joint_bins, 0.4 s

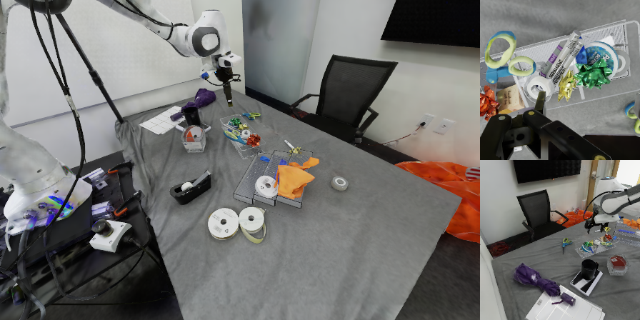R joints -1 37 6 -88 -9 130 37, 723 49 185, 7 -4 -100, 48 88 0, 88. Camera 309 -654 537, 40 62 -67, 81 -58 -6

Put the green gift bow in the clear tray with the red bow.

126 128 130 129 127 127 127 255
